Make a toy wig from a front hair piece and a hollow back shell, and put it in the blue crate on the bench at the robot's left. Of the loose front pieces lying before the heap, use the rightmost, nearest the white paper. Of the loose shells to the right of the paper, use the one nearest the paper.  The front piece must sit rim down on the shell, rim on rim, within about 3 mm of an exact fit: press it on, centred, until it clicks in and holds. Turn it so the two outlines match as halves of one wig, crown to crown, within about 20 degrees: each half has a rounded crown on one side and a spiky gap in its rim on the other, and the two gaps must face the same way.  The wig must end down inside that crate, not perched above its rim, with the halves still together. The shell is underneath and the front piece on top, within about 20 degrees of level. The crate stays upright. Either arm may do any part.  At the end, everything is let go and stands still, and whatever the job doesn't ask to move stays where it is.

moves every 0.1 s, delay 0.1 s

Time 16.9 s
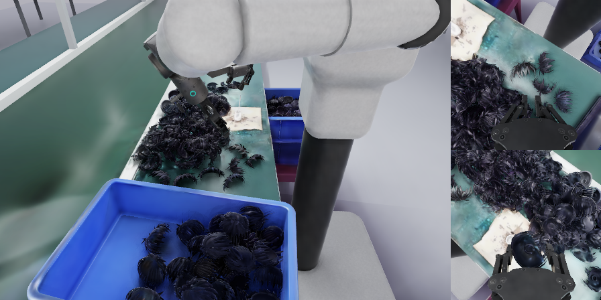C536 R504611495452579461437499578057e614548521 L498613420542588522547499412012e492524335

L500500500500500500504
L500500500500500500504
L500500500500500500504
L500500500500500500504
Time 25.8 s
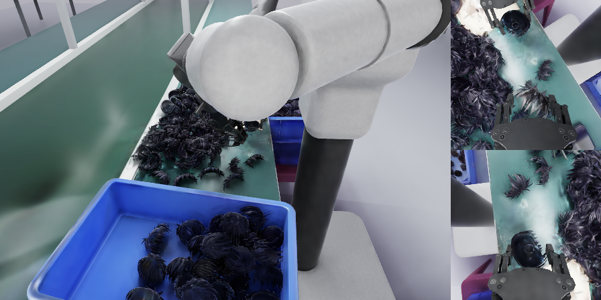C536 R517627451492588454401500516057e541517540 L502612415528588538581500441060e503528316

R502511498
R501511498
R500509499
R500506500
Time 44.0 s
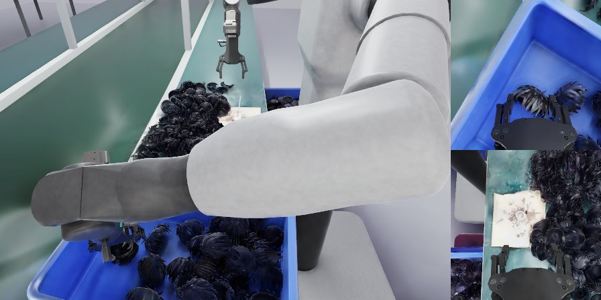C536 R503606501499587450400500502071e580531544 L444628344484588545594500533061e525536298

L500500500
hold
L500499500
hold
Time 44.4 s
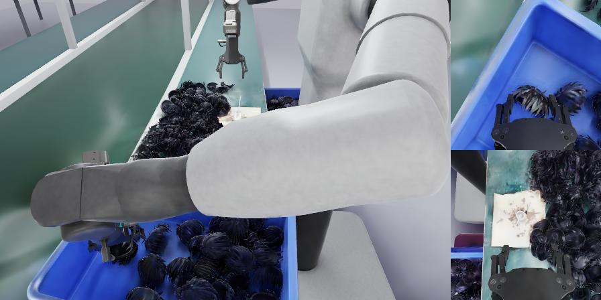C536 R503606501499587450400500502071e580531544 L443628344484588545594500533061e525536298

hold
L500500500500500500514
L500500500500500500512
L500500500500500500508
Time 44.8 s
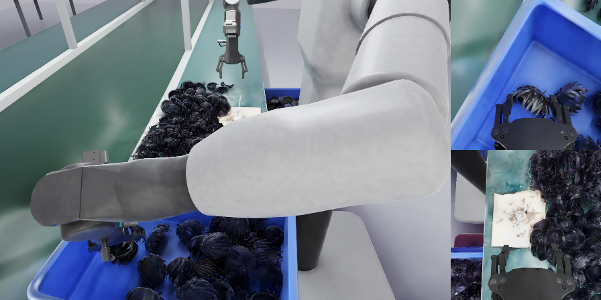C536 R503606501499587450400500502071e580531544 L443628344484588545594500533066e525536298

hold
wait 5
L500488500
L500477500
L499468498
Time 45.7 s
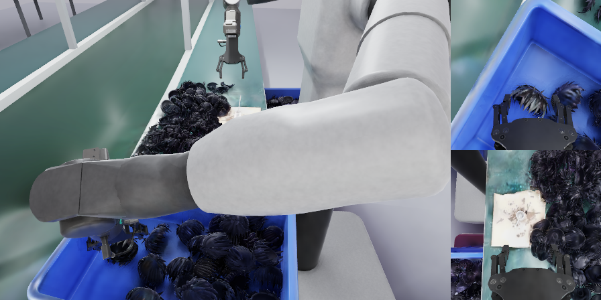C536 R503606501499587450400500502071e580531544 L444625344485588545595499533071e526535297

L499465497501500501500
L500459492503500502500
L501454488503500502500
L502450484504499503500
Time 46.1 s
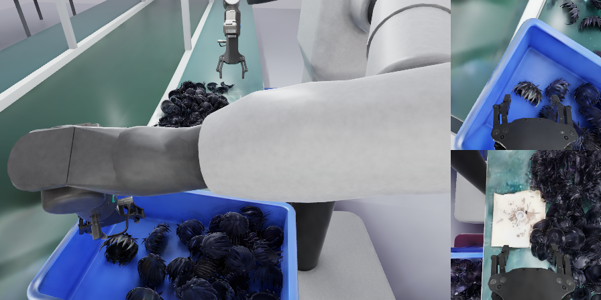C536 R503606501499587450400500502071e580531544 L445611342485587547595499532071e530531294

L503448483505500503500
L502468488503500502500
L497489495
L499499500
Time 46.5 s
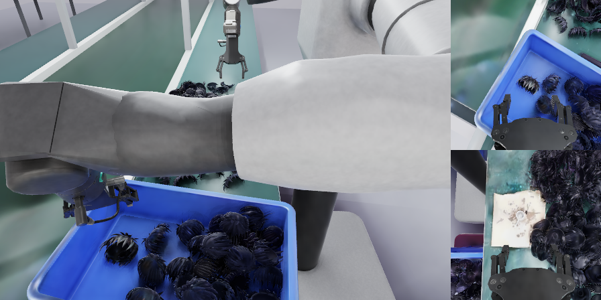C536 R503606501499587450400500502071e580531544 L446595337483584551595500532071e536527292

hold
hold
hold
hold
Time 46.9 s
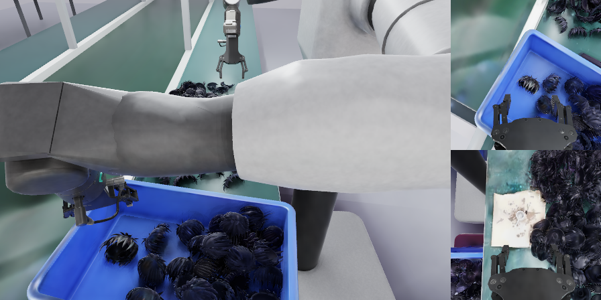C536 R503606501499587450400500502071e580531544 L446595337483584551595500532071e536527292

hold
hold
hold
hold
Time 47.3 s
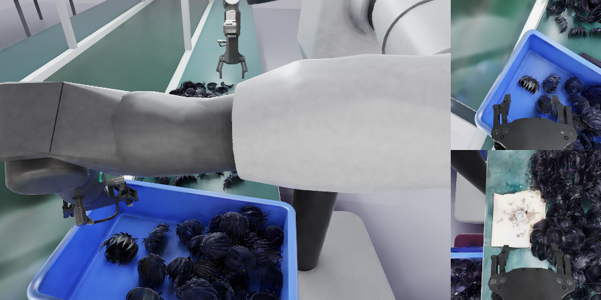C536 R503606501499587450400500502071e580531544 L446595337483584551595500532071e536527292

hold
hold
hold
hold
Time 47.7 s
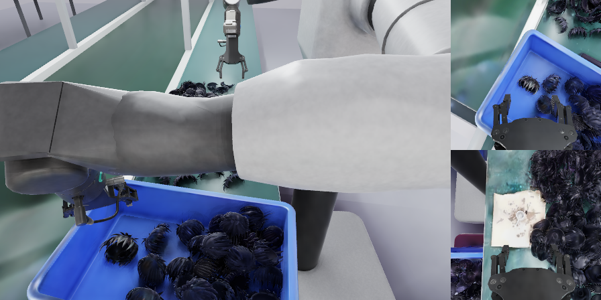C536 R503606501499587450400500502071e580531544 L446595337483584551595500532071e536527292

done
